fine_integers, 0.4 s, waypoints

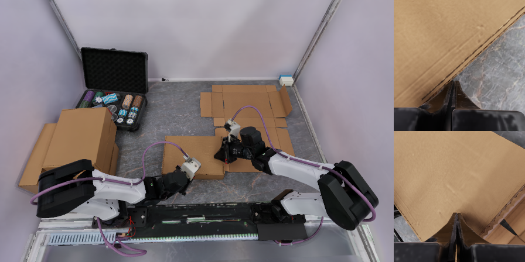R 227 -76 80, 44 71 -55, 55 -70 -46, 0. L 144 38 30, 58 -57 -58, -71 -71 -1, 0. Camera -160 26 866, 54 -2 -84, -3 -100 1
22720,-7562,8030,-22382,-4903,-8669,0,14418,3808,3028,23278,-9718,12139,0

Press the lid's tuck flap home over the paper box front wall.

22383,-7940,11387,-22593,-4931,-8569,29,12017,4123,4089,23209,-9762,12144,0
